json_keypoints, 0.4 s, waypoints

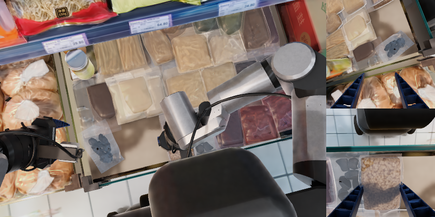R 216 -48 44, -9 0 -100, -1 100 0, 64. L 286 249 181, 14 -43 -89, -91 31 -29, 61. Camera 142 19 1099, 17 -4 -98, -24 -97 0
{"right": {"points": [226.7, -48.3, 163.8, 216.4, -90.1, 44.1, 215.7, -5.9, 44.4]}, "left": {"points": [268.9, 300.7, 288.4, 249.8, 261.9, 169.5, 322.7, 237.1, 193.1]}}

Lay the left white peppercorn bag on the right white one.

{"right": {"points": [226.4, -48.7, 161.9, 215.9, -75.0, 42.3, 215.4, -21.5, 42.6]}, "left": {"points": [272.2, 240.7, 288.1, 243.9, 254.3, 165.6, 287.8, 188.5, 174.0]}}
